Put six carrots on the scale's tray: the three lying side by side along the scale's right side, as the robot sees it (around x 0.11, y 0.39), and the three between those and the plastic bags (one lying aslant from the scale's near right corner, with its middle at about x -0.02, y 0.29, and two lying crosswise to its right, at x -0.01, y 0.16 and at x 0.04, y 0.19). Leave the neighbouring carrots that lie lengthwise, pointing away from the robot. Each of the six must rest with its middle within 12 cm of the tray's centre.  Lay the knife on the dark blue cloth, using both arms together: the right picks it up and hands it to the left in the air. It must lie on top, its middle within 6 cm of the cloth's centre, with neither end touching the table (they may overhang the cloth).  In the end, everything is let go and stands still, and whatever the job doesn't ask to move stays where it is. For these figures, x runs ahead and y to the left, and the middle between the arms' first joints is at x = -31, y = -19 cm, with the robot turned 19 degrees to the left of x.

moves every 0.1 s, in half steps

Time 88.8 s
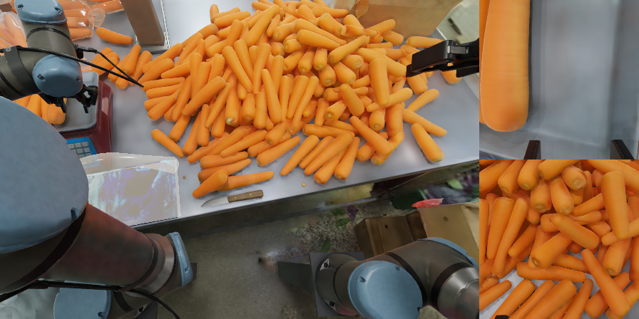C567 R594580332501588548600499500087 L379646356464593493590536525051

L654524469503482492500
L605516474502488494500
L548508486
L514502495
hold
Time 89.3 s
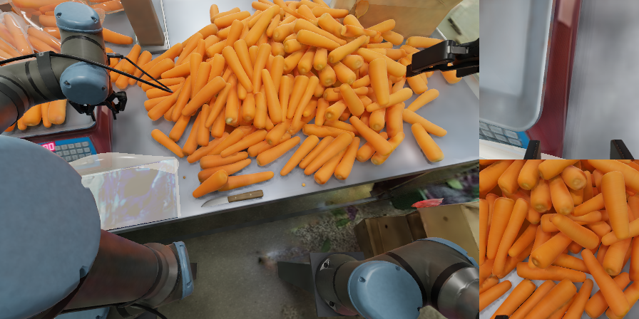C567 R594580332501588548600499500087 L400649351468594492589533532051

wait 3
L509506502501496498500
L526522505506486495500
L554542508511474488500
L578562509516462482500
L597570508517454478500
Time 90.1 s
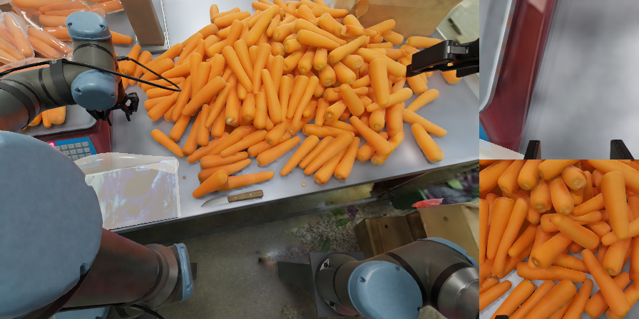C567 R594580332501588548600499500087 L411657353477597494584523550051

L605572504514450475500
L604568501512450474500
L596558500508454476500
L577546498506462482500
L551528499501476488500
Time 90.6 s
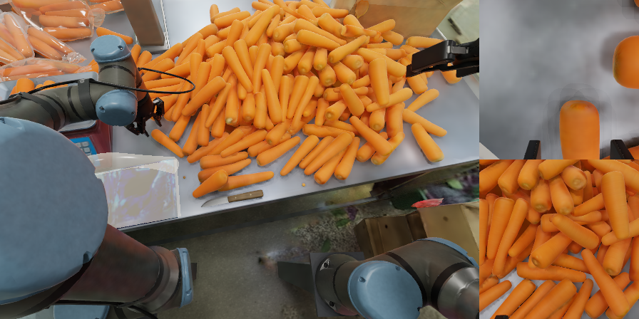C567 R594580332501588548600499500087 L432670353496600497563505577051

L521514499501490496500
L506504499
hold
hold
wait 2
L499512502
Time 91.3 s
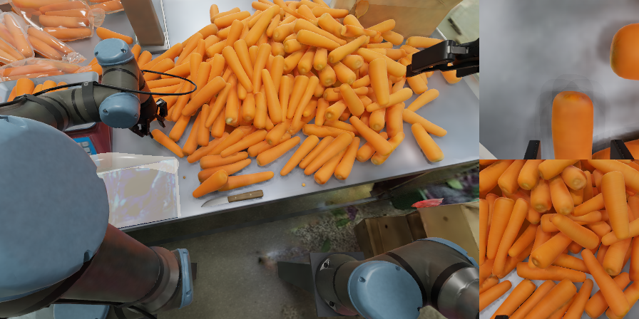C567 R594580332501588548600499500087 L434671353497600497561504579051

L500524500
L500534497
L500534497
L498536499
L498526499
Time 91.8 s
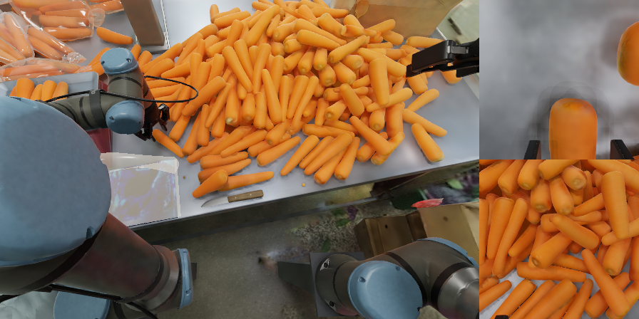C567 R594580332501588548600499500087 L434678352497600497561504579051

L500520497
L498518499
L498520499
L498516499
L498508499
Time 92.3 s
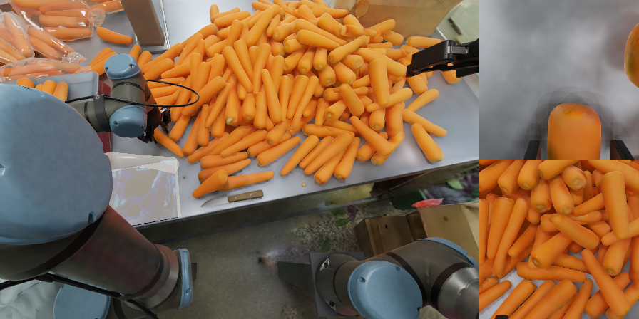C567 R594580332501588548600499500087 L434681352497600497561504579051

L498506499
L498504499500500500460
L498504499500500500460
L498502499498500499460
L498500499498500499466
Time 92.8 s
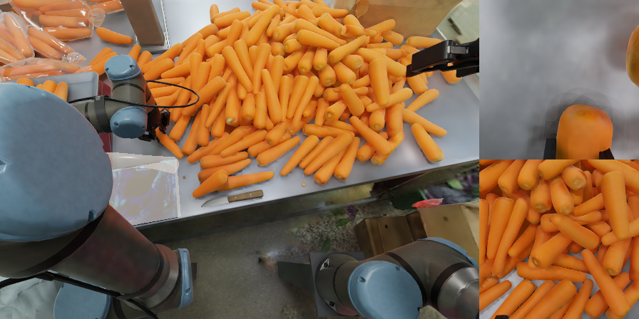C567 R594580332501588548600499500087 L434682352497600497561504579028

L494500501498500499473
L490500503500500500473
L482498504500500500473
L479496504
L482496504
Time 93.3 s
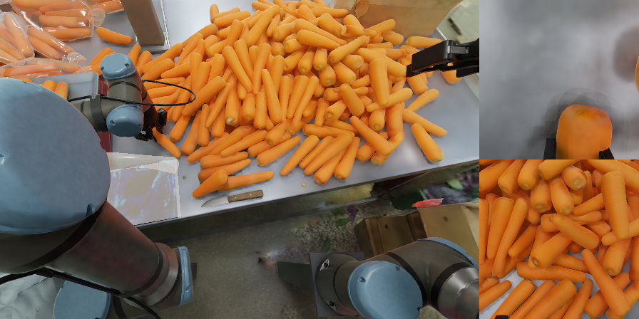C567 R594580332501588548600499500087 L431681352498600497561504579028

L484490501
L484484498
L486474499
L490470500
L494468501
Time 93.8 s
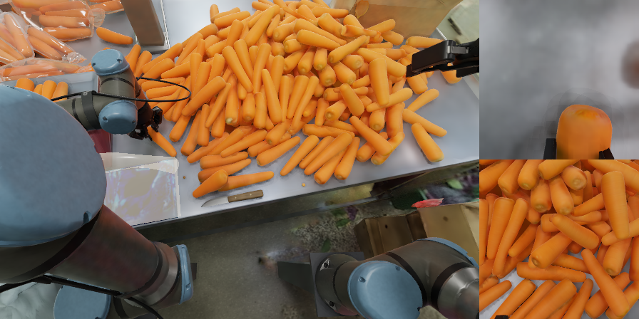C567 R594580332501588548600499500087 L428678352498600497561504579028

L497468500
L499478502
L500488503
L500496503
L499496502
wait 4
L483488512500504503490
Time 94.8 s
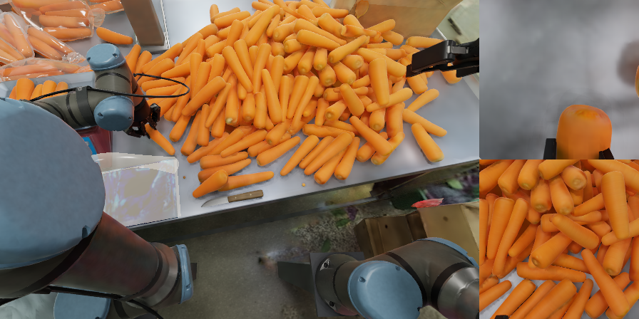C567 R594580332501588548600499500087 L428674352498600497562504579028

L441458535500514507490
L384416560496526515490
L342384569491536518490
L330368562488538519490
L347378542488534516490
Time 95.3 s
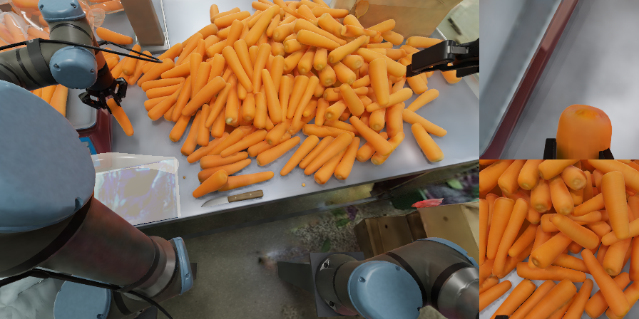C567 R594580332501588548600499500087 L399652365485599494577515562028

L395414523492524511490
L452462507495512506490
L489492502
hold
hold
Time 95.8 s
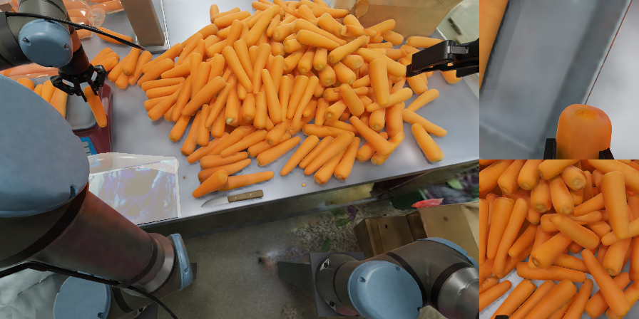C567 R594580332501588548600499500087 L389644366481598493580520556028

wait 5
L486502509499506502490
L446504535496520509490
L399506564494536518490
L368508578490546523490
L371508571487544523490
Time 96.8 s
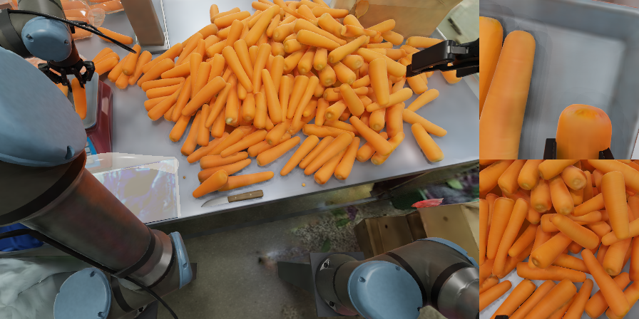C567 R594580332501588548600499500087 L375645376471595494587529539028

L405506549488530516490
L453504522494514508490
L486502505
hold
hold
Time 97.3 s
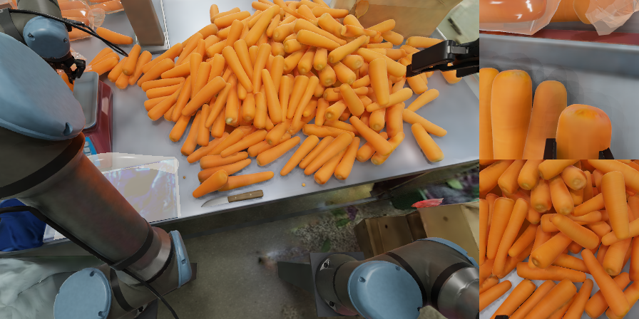C567 R594580332501588548600499500087 L363646382463593493589537525028

hold
L500510500
L500520500
L502524501
L501524498
L501522498
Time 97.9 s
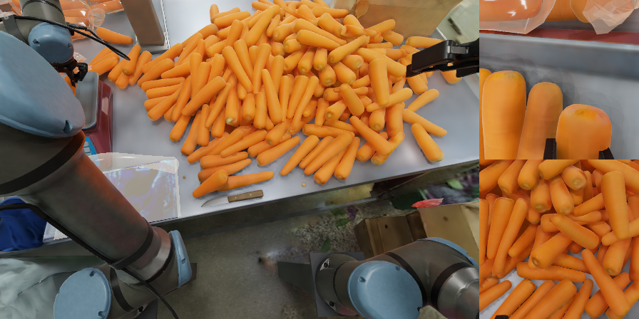C567 R594580332501588548600499500087 L363649382463593493589537526028

L501520498
L502516501
L502510501500500500514
L500506500500500500507
L500502500500500500507
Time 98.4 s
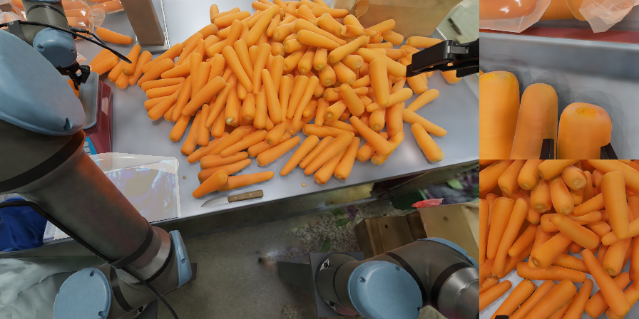C567 R594580332501588548600499500087 L363651382463593494589537526034

hold
L503490500
L504478501
L506466502
L506466502
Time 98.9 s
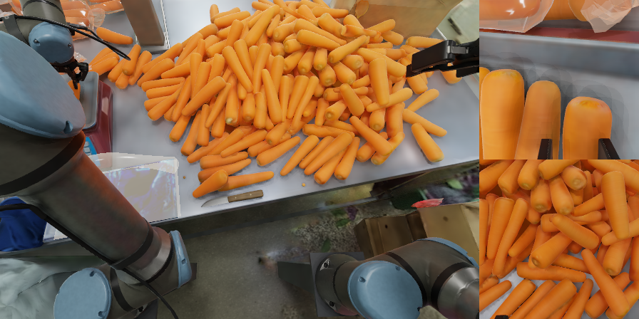C567 R594580332501588548600499500087 L364648382463593493589537526035

L506468502500500500508
L506468502500500500508
L505478504500500500507
L502488501
hold
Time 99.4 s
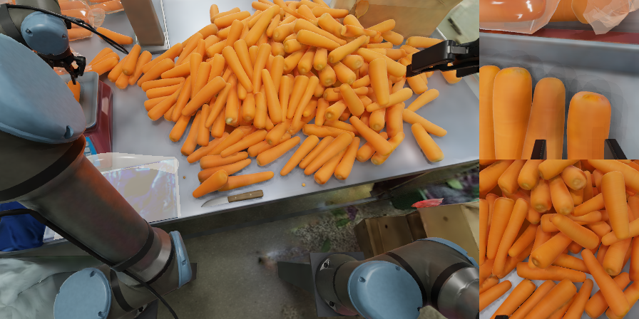C567 R594580332501588548600499500087 L365644382463593493589537526043

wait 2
R495506504500496500500
R477524510498488499500
R451552521494474498500
R424580530492458497500
R403606532491446496500
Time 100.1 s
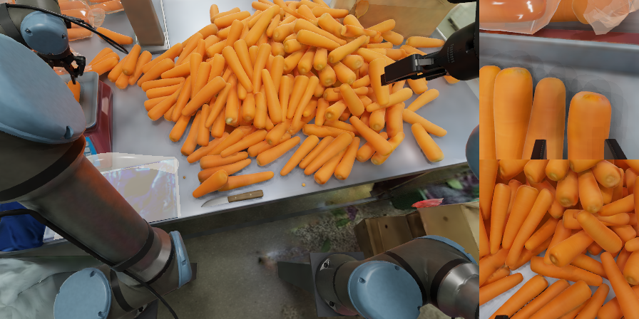C567 R584590336494589544598498518087 L365643382463593493589537526043

R385626526491436496500
R373642512490428497500
R367652497493420500500
R367660477494416501500
R370662457496412502500
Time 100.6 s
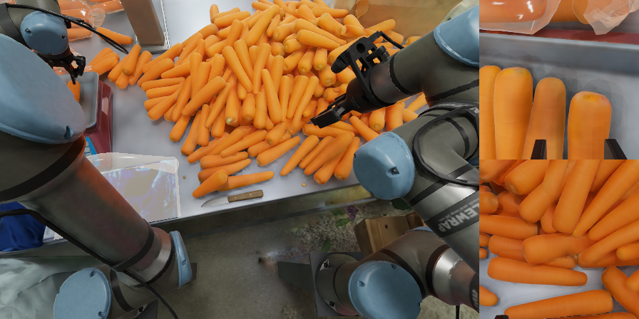C567 R555623336473592529570499571087 L365643382463593493589537526043

R380658437496412505500
R393648419498414506500
R410634407500420507500
R426618399501424508500
R443600399502432511500
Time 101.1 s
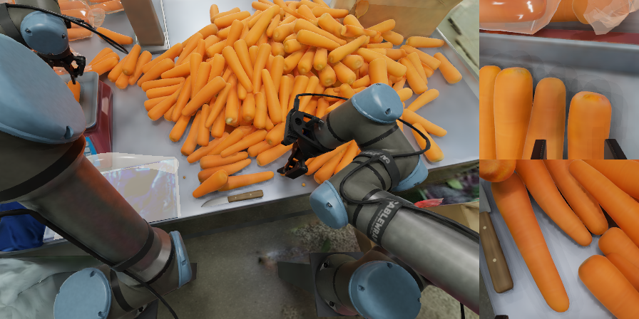C567 R534655317456590504513502599087 L365643382463593493589537526043

R458582406502440511500
R470564420502452511500
R481546438501464508500
R490526460501478506500
R496510482500490503500
